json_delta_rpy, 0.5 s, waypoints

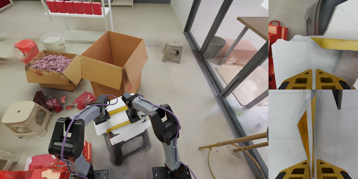R 325 -21 528, -2 4 -100, -94 -35 1, 3. L 334 186 529, 20 8 -98, 37 -93 0, 0. Camera -65 -1 1345, 63 -4 -77, -5 -100 2

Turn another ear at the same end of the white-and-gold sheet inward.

{"right": {"position": {"x": -0.1, "y": 0.0, "z": 0.0}, "rotation": {"roll": 0.0, "pitch": 0.1, "yaw": 0.0}, "grip": 0.00}, "left": {"position": {"x": -7.8, "y": -14.0, "z": 6.3}, "rotation": {"roll": 0.1, "pitch": -0.3, "yaw": -0.2}}}
